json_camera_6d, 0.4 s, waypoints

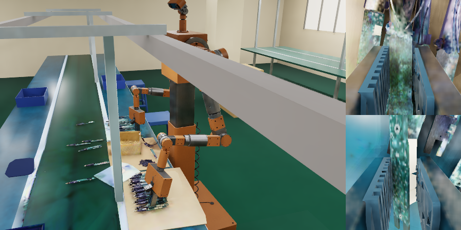R -256 109 2195, 0 94 34, -57 -28 77, 14. L -96 397 1384, -24 95 21, -48 -31 82, 13. Base. Camera 878, 0 -94 -34
{"right": {"position": [-0.256, 0.109, 2.195], "rotation": [-0.821, 0.190, -0.538, -0.571, -0.279, 0.772], "gripper": 0.014}, "left": {"position": [-0.096, 0.397, 1.384], "rotation": [-0.840, -0.100, -0.533, -0.484, -0.306, 0.820], "gripper": 0.013}, "base": [0.000, 0.000, 0.000]}

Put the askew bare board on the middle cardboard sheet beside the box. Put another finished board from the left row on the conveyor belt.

{"right": {"position": [-0.250, 0.074, 2.182], "rotation": [-0.822, 0.190, -0.537, -0.570, -0.280, 0.773], "gripper": 0.000}, "left": {"position": [-0.095, 0.362, 1.376], "rotation": [-0.840, -0.096, -0.533, -0.485, -0.306, 0.819], "gripper": 0.000}, "base": [-0.001, -0.001, 0.001]}
